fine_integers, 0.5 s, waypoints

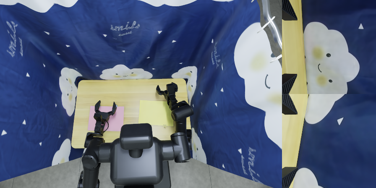R 483 -241 142, 81 11 -58, 14 -99 1, 108. L 378 226 131, 96 -15 -25, -16 -99 -1, 108. Camera 58 -39 1273, 29 0 -96, -6 -100 -1
48276,-24086,14158,-27301,-2022,-14187,10780,37780,22629,13148,24033,-2006,18626,10780

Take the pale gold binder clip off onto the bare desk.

43167,-22776,13412,-28575,-1455,-11753,9539,37376,22714,12972,25842,-1875,16329,9294
